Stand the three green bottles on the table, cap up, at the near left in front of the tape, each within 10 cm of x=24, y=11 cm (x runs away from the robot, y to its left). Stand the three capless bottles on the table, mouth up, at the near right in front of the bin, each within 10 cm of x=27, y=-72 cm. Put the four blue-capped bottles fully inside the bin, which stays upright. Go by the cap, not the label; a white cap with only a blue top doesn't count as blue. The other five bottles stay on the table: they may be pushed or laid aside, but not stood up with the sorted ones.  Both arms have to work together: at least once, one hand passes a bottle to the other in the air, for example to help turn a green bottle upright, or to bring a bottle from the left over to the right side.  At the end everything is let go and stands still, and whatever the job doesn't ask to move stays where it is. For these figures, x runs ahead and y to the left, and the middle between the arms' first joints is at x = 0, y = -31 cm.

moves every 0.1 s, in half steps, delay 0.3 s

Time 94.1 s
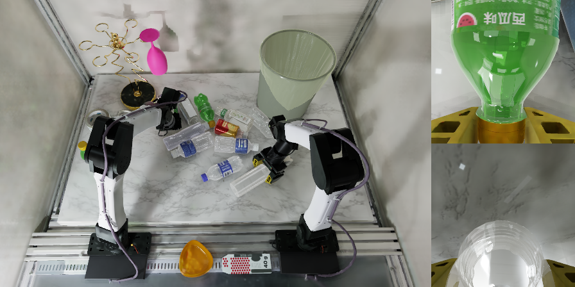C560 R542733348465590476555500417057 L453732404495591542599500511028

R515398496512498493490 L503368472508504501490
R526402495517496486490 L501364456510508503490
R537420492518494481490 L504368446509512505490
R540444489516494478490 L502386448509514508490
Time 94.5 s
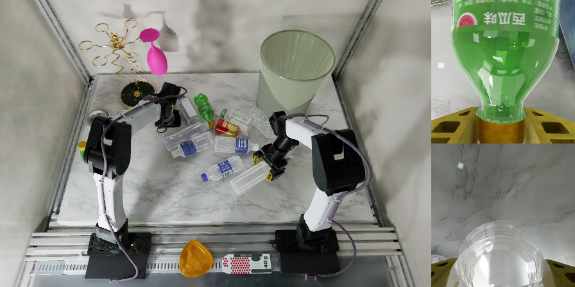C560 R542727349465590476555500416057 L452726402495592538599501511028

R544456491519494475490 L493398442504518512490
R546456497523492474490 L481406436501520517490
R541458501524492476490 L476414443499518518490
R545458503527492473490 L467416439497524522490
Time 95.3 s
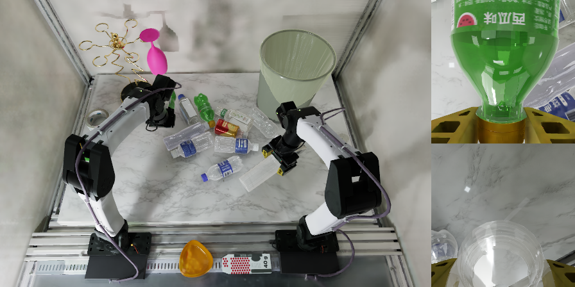C560 R549712348479597490558504419057 L451704387495594535600507497028

R559468507532492463490 L425440427481540538490
R559470507532492463490 L420448428478542540490
R559472507533492461490 L414450433478540540490
R560472512535492460490 L413452434478540540490
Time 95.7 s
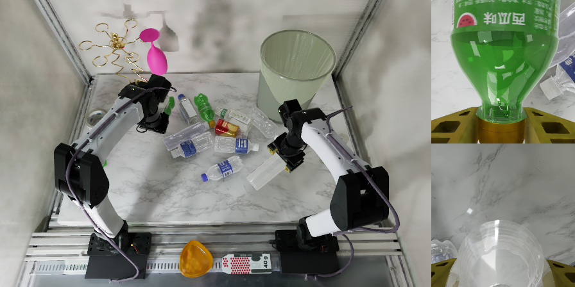C560 R555707350491600503561508421057 L446698377489596527596517479028

R559472517538492460490 L413452434478540540490
R557470524539492462490 L414456433475540540490
R556468530542492462490 L412460430474540541490
R554464534543494461490 L410466428471540541490
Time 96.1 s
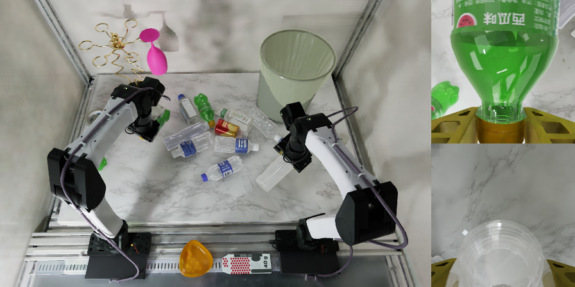C560 R562704348506599513565506424057 L437695368478596517587527458028

R554462534543494461490 L408470425469540542490
R553460535543494461490 L407472423468540543490
R554458536546496461490 L410472424466540544490
R553456535546496461490 L411470425465540543490
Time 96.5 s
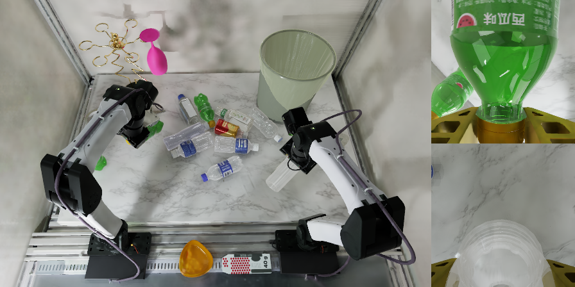C560 R568702349519595524569505428057 L427692361467594510573532440028

R551454536546496461490 L410468428465540543490
R551452536546496461490 L409466429465540543490
R550452537548498460490 L410466428463540544490
R548452536548498460490 L413466431463540544490
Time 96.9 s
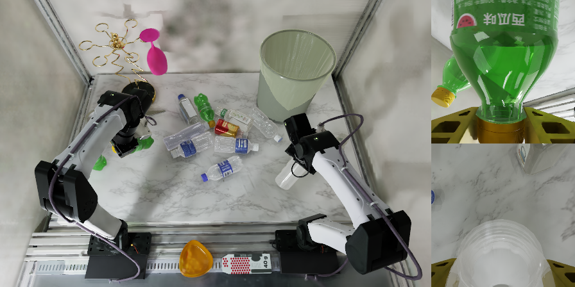C560 R574700350531588537572503431057 L417691353454588503556532423028

R546450535548500460490 L414466433462540545490
R546450535548500460490 L414466435463540547490
R544452534549502462490 L415466440461538548490
R542460531549502462490 L415466447461538548490
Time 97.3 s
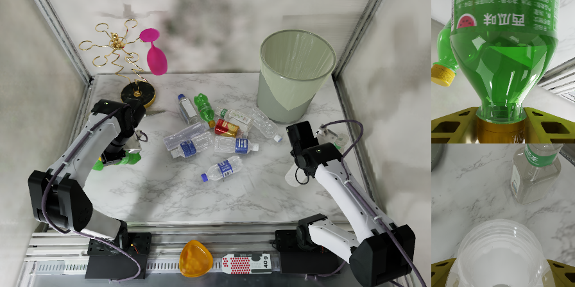C560 R580698351542577548575501434057 L407690345441580500537527411028

R541466529549504462490 L417468456463538550490
R533474530547504466490 L418478473467536552490
R528478529545506473490 L419486490472536552490
R518476526539506482490 L431500513480530549490
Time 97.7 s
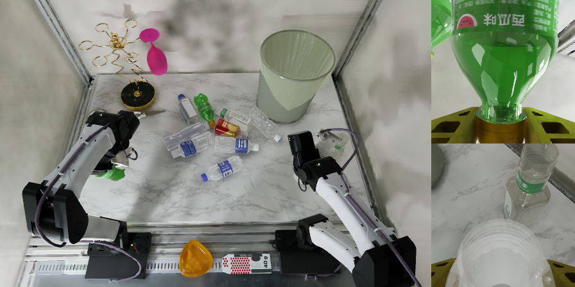C560 R585699352551564558577496437057 L397689338428569498518515403028

R513474526537508489490 L446508525488526543490
R510468523533508494490 L461504531497520535490
R509472518529508495490 L472504522501512527490
R508476514526508495490 L481502515503508520490
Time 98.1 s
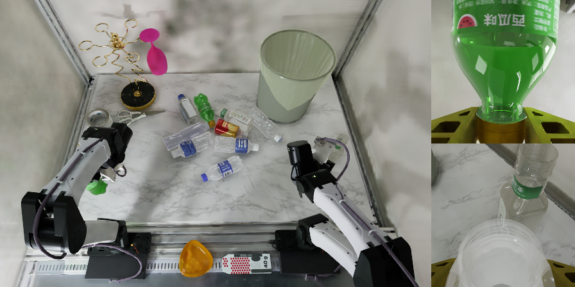C560 R588704353556554563578491438057 L388692334417556498503502400028

R509480511523508494490 L485504507502504516490
R509478511522508496490 L486502501500504516490
R509478511522508496490 L486500498500502516490
R509478511522508496490 L486500495500502516490
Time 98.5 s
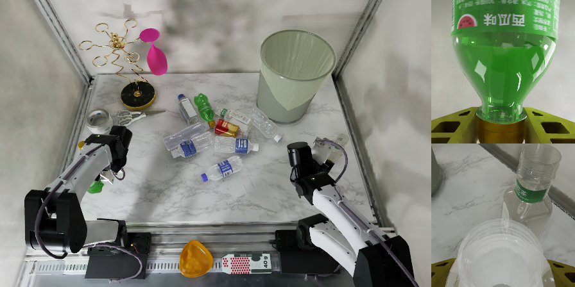C560 R588705355556551565578494437057 L385697338413549504496501400028

R509482511521508494490 L486498495498500514490
R509482508519508495490 L486498495498500514490
R509484508519506495490 L488496497498500514490
R508488507518506496490 L488496494500502513490
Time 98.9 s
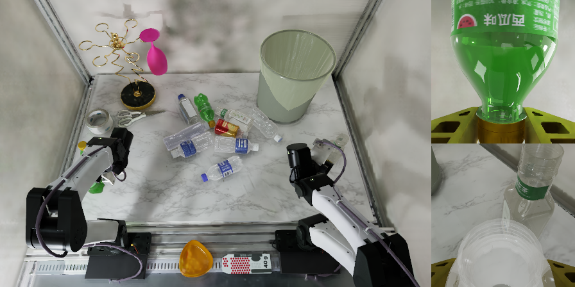C560 R588706355556550566578495437057 L385699338413548505495501400028

R508490507518506496490 L487498493500500513490
R507490505515506496490 L488496491499500511490
R508490504515506496490 L488496491499500511490
R507488502513506497490 L489494493497500510490
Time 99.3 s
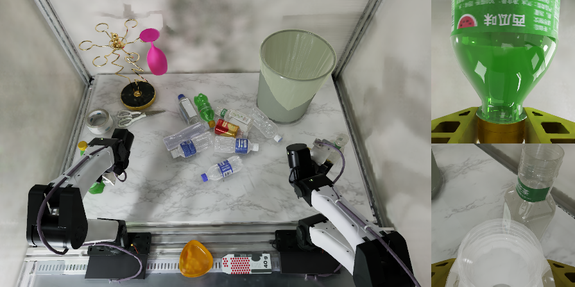C560 R588706356557548567577496437057 L385701339412547505495501400028

R507486502513506497490 L491494492497500510490
R507488502513506497490 L491494492497500510490
R507488502513504497490 L491494492497500510490
R505488503512504496490 L491496492498500507490
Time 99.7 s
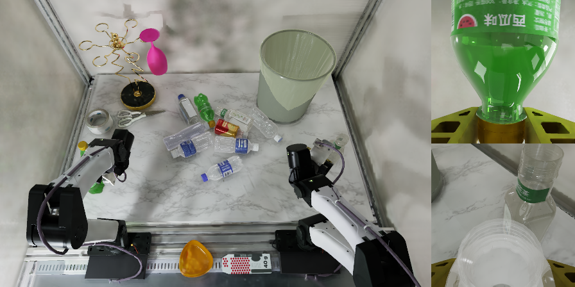C560 R588706356557547567577497436057 L385701339412546505495501400028

R504490502509504498490 L492496493
R502490503506502498490 L496496495
R502490503 L498496497
R502492503 L500496497
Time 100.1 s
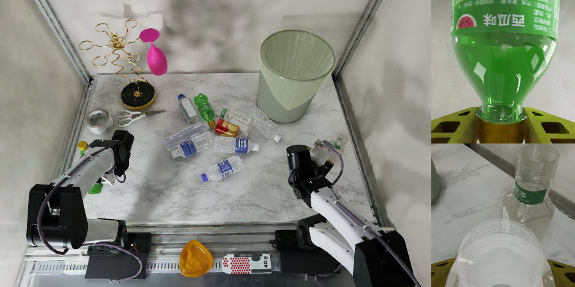C560 R589706356559545568576498435057 L384700338410544505495501400028

R500492503 L500496497
R500494503 L500496497
R501494502
R498496501
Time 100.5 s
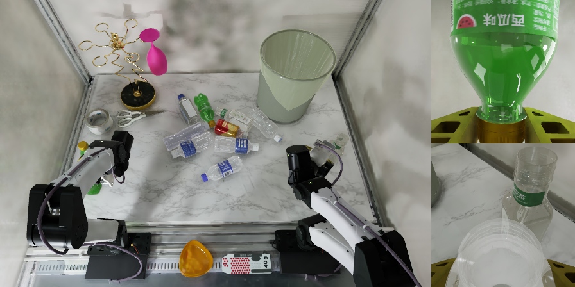C560 R589706356559544568576498435057 L383700338410543505495500400028

hold
hold
hold
R498498501501500502534 L500500500500500500533
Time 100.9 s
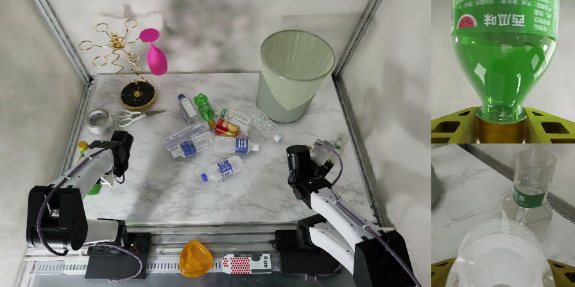C560 R589706356560543568576498435057 L383700338410543505495500400028

R500498500501500502534 L500500500500500500533
R500498500501500502529 L500500500500500500528
hold
hold
hold
